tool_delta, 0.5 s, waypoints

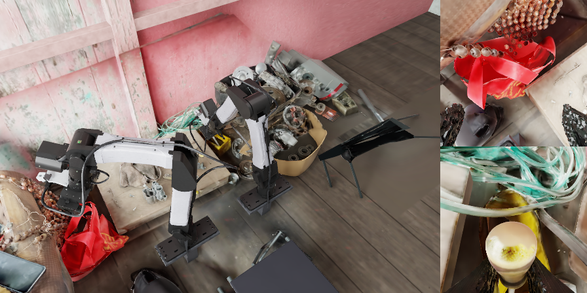R -49 1064 1071, -20 80 57, 77 -23 59, 29. L -406 810 535, -33 94 3, 11 1 99, 93. Camera 1064, 0 74 68, 100 0 0

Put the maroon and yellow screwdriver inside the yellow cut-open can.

R499500500500500500516 L500500500500500500501
